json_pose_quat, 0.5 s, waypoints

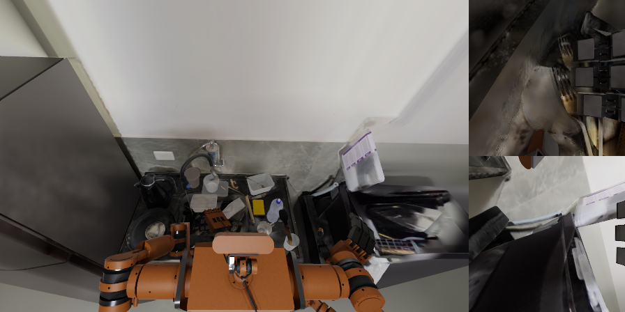R 245 -483 315, 79 -1 -61, 0 100 -3, 114, tips -129 -30 147, -227 -163 110, -204 -195 107, -176 -221 96. L 352 118 25, -45 10 -89, 24 97 -1, 50, tips -132 58 130, -144 114 118, -120 143 128, -94 166 116. Camera -120 35 1258, 68 -2 -74, 0 -100 3
{"right": {"position": [0.245, -0.483, 0.315], "rotation": [0.441, -0.008, 0.898, -0.011], "gripper": 0.114, "thumb": [-0.129, -0.030, 0.147], "index": [-0.227, -0.163, 0.110], "middle": [-0.204, -0.195, 0.107], "ring": [-0.176, -0.221, 0.096]}, "left": {"position": [0.352, 0.118, 0.025], "rotation": [0.235, -0.119, -0.965, -0.022], "gripper": 0.050, "thumb": [-0.132, 0.058, 0.130], "index": [-0.144, 0.114, 0.118], "middle": [-0.120, 0.143, 0.128], "ring": [-0.094, 0.166, 0.116]}}

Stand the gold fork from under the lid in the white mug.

{"right": {"position": [0.244, -0.483, 0.315], "rotation": [0.440, -0.009, 0.898, -0.013], "index": [-0.226, -0.162, 0.111], "middle": [-0.204, -0.195, 0.108], "ring": [-0.175, -0.220, 0.096]}, "left": {"position": [0.359, 0.102, 0.032], "rotation": [0.235, -0.118, -0.965, -0.022], "thumb": [-0.132, 0.058, 0.131], "index": [-0.145, 0.115, 0.121], "middle": [-0.120, 0.144, 0.128]}}
